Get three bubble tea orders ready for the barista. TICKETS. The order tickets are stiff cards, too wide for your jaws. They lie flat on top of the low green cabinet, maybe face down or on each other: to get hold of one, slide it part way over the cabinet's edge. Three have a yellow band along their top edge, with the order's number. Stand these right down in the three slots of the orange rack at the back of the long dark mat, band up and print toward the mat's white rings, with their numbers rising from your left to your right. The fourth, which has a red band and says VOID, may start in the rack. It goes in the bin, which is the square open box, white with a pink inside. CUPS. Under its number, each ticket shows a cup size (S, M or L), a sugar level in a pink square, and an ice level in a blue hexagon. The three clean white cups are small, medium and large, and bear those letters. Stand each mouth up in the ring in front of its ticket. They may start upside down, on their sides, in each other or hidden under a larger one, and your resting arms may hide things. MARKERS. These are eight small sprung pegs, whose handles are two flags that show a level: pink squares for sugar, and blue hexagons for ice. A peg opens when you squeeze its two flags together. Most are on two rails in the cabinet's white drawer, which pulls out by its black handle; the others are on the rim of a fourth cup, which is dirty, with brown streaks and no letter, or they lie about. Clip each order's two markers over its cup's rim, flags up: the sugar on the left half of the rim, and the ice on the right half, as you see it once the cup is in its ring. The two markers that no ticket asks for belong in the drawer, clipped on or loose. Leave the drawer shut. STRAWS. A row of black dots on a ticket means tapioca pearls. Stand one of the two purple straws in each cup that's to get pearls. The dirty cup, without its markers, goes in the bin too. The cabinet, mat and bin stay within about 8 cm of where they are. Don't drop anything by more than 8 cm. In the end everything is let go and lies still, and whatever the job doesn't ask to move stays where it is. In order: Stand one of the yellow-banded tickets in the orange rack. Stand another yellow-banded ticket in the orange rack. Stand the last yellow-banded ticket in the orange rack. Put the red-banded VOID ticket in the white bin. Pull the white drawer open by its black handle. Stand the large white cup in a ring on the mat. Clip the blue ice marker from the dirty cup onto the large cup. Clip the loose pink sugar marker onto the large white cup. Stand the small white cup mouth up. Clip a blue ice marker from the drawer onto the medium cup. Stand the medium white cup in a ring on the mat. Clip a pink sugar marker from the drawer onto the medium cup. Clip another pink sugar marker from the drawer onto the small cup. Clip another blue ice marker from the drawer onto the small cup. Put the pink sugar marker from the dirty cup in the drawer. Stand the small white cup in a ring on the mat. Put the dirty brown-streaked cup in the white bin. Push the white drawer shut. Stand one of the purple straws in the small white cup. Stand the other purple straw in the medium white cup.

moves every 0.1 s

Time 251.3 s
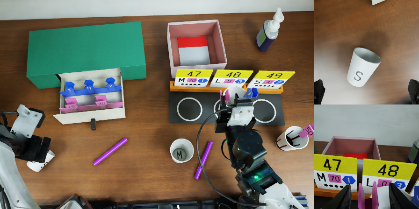C569 R554675326494515599600494506037 L413690292498598522597507475084

L494524495482523506500
L494523495483522505500
L495521496485520505500
L495517497487517504500
L496511498492512503500
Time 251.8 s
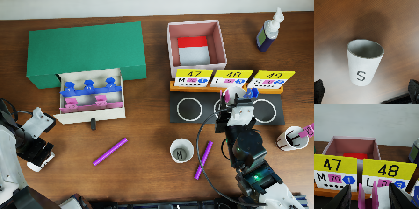C569 R554675326494515599600494507037 L412698290498600502588503452084

L496510499493510503500
L497509500494509503500
L498512500493510502500
L499512499493510502500
L499512499492509502500
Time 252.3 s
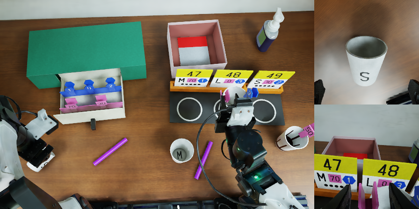C569 R554675326494515599600494507037 L411701290495600496583502444084

L499512498493509501500
L500510499494506501500
L500507499496505501500
L501505500497503501500
L501505500498503500500
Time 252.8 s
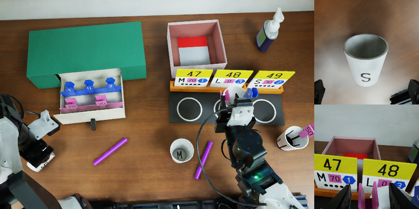C569 R554675326494515599600494507037 L410702289494599492580500440084

L502505500498503500500
L502505500498502500500
L502504499
L502504499
L501503499
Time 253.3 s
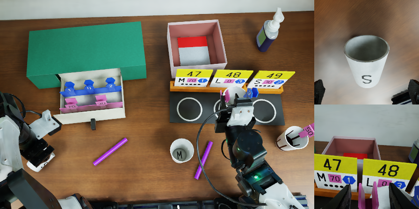C569 R554675326494515599600494507037 L410703290493599491579500439084

L502502498
L501502498
L501501499
hold
hold
L500506501
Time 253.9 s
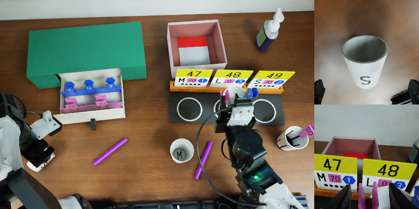C569 R554675326494515599600494507037 L410703289493599491579499439084

L499512502500498500500
L499519500
L500521498
L500514497
L499512498
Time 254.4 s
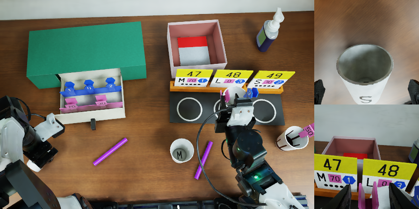C569 R554675326494515599600494507037 L410710290494599490579499439084

L498512499
L498513498
L499509497
L499507498
L498507498
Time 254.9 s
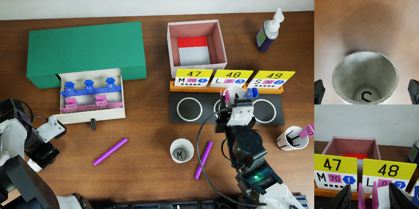C569 R554675326494515599600494507037 L410715290493599491579499439084

L498508498
L498509497
L497508497
L497506497
L497503498
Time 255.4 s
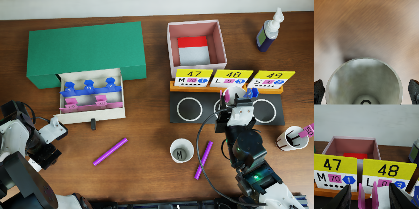C569 R554675326494515599600494507037 L410718289494599490579499439084

L497501498
L497500498
L497500498
L497500498
L497500498
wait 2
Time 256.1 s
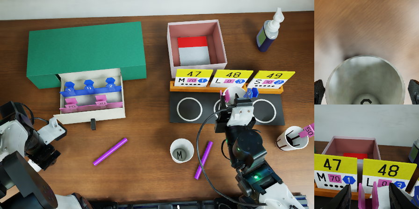C569 R554675326494515599600494507037 L410718289494599490580499440084

hold
L500500500500499500495
L500500500500499500495
L500500500500499500490
L500500500500499500490
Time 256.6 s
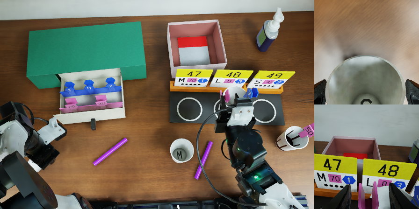C569 R554675326494515599600494507037 L410718289494599490580499439074

L500500500500499500490
L500500500500500500490
L500500501500500500490
L500500501500500500490
L500500501500500500490
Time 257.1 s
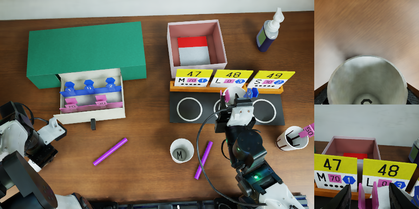C569 R554675326494515599600494507037 L410718289494599490580499439061

L500500500500500500495
L500500501500500500495
L500495501500500500495
L500490500500500500505
L499482501
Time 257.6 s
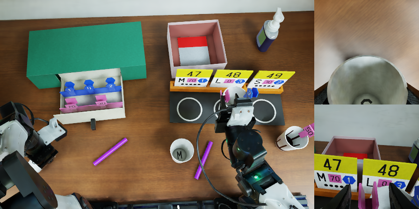C569 R554675326494515599600494507037 L410718288495599488580497440061

L498475504
L495477508504499502500
L494482509505499503500
L496486507505499503500
L496488507504500502500
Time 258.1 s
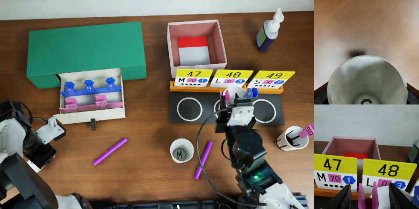C569 R554675326494515599600494507037 L410715288496599487580496440061

L496488506504500502500
L496488506504500502500
L497490506504500502500
L498494504
L500497502
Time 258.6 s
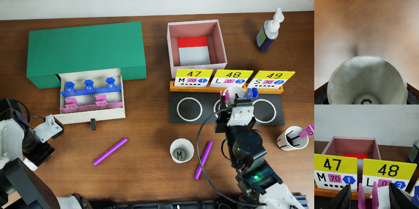C569 R554675326494515599600494507037 L409712289493599491580500440061

hold
hold
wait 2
L508488502505498497500
L516476504510497495500
L530468510517495492500
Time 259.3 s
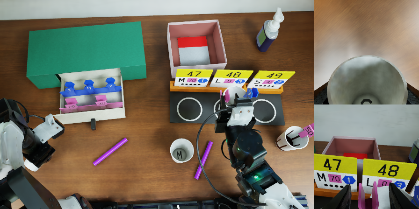C569 R554675326494515599600494507037 L412707289496600496581501441061

L540468516521493490500
L547476517519494488500
L551485516516494487500
L550493512512495487500
L551499508510494487500
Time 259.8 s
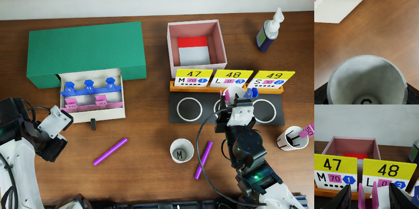C569 R554675326494515599600494507037 L427695296504597522584509447061

L551502508510494487500
L550502511510493487500
L536505506506494490500
L535506506505494490500
L538507507506494490500
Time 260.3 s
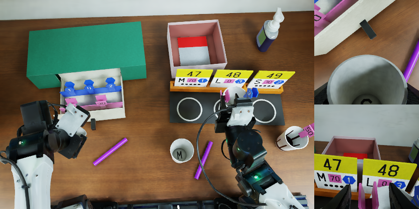C569 R554675326494515599600494507037 L443692301512591539587509451061

L545506509507494490500
L533507504503494491500
L532508504503493491500
L534509507505493492500
L541508509507493492500
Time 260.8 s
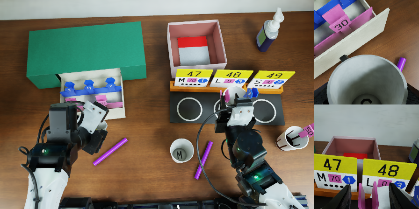C569 R554675326494515599600494507037 L459689306521583552588507454061

L526510504502492495500
L523512504502491495500
L526511509505491495500
L534510511507491494500
L534511511508490494500
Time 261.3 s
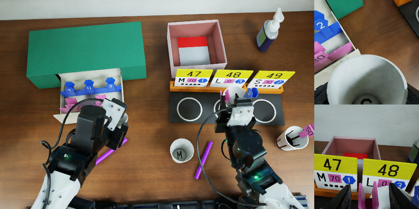C569 R554675326494515599600494507037 L475687312528571564590503457061

L532513512508488494500
L525517510506488496500
L523518512508487495500
L525518514511487494500
L514520508507489497500
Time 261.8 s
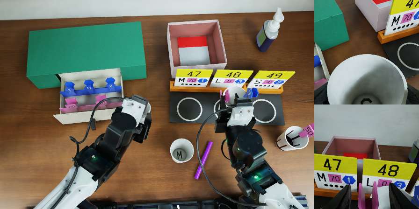C569 R554675326494515599600494507037 L491685318532553579593498464061

L507525506506489498500
L508524508510489497500
L508529507511490497500
L502537503509490499500
L493540500507490500500
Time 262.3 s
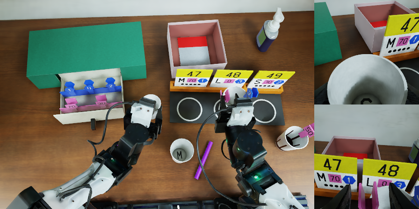C569 R554675326494515599600494507037 L498688324530531590595492471061

L490541498506491500500
L487542495504492502500
L487544493502493504500
L487542492499495506500
L487538491497496507500
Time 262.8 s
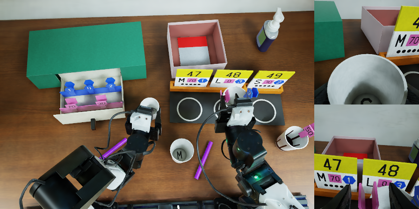C569 R554675326494515599600494507037 L497698325525521595597489477061

L489529491497497507500
L490524492497498507500
L491523491496498507500
L491522491496498507500
L491520491497498507500
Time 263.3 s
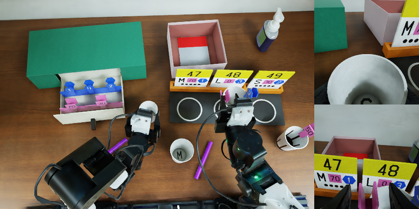C569 R554675326494515599600494507037 L496704325524523594597491478061

L492520491497499507500
L491521491496499507500
L492520491496499507500
L492516491497499506500
L492514491497499506500
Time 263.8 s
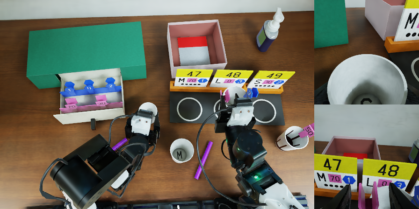C569 R554675326494515599600494507037 L496706324523526594597493478061

L493513492497499506500
L493513492498499506500
L493512492498499505500
L494510493498499504500
L496505496499499503500
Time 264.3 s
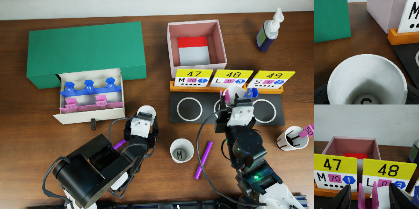C569 R554675326494515599600494507037 L494709322521528593598496479061

L498502498
L499501499
hold
hold
L500501500500500500525
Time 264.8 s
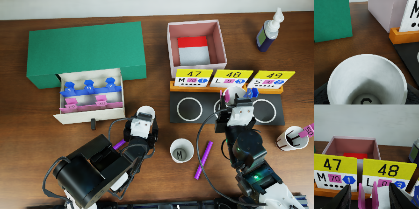C569 R554675326494515599600494507037 L494709322520528594598497479066

L500501500500500500525
L500501500500500500514
hold
hold
hold
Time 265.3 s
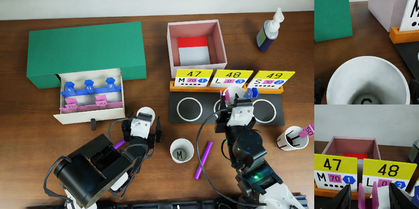C569 R554675326494515599600494507037 L494709322520529594598498480085

L499497495
L498493490
L497487486
L497479485
L496476485502499497500
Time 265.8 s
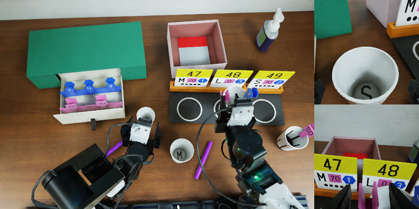C569 R554675326494515599600494507037 L493708317521531593597501477085

L495476485502498496500
L495470489502498496500
L496466492502498495500
L498471497503498494500
L500480501503498494500
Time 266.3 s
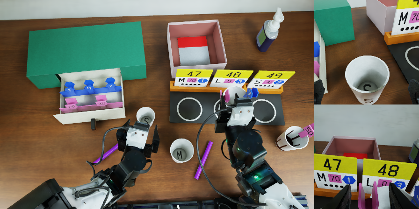C569 R554675326494515599600494507037 L491699312521529593597501478085

L500492502500498496500
L501494502500498497500
L502491502501499495500
L502490503502499495500
L502491503501499496500
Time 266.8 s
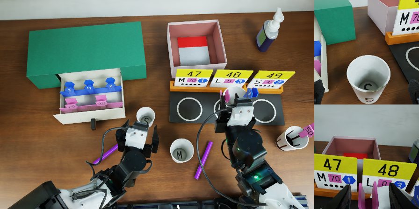C569 R554675326494515599600494507037 L491698312521530593598499478085

L502494503
L502495503
L501497502
hold
hold
L495493504499495498495
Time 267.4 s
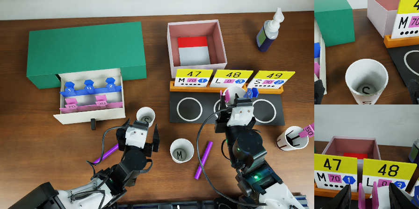C569 R554675326494515599600494507037 L491697312521530593598498479084

L488487507497490497495
L481477512496484493490
L474471517496479490490
L471470519496476488490
L470471519496475487490
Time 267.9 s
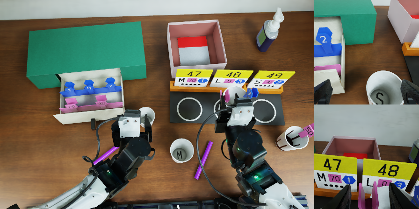C569 R554675326494515599600494507037 L484690317502539592600494500067

L470473518496475487490
L470474518497475487490
L470477518497475487490
L470480518497475487490
L471487517495475488490
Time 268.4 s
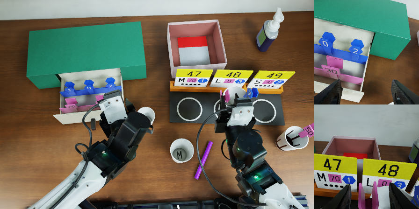C569 R554675326494515599600494507037 L472680323479548586593483532048

L472491517495475489490
L472494517495475489490
L471496517495475490494
L471499517495475490500
L473502517495475490500
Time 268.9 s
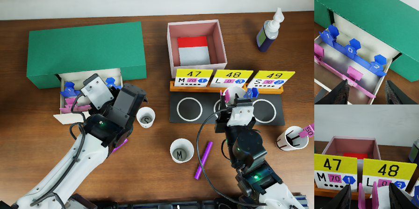C569 R554675326494515599600494507037 L460676330459559570576479562037

L474507517495476489500
L475510517494476489500
L475515516494477489500
L475517516494477489500
L475521515493477489500
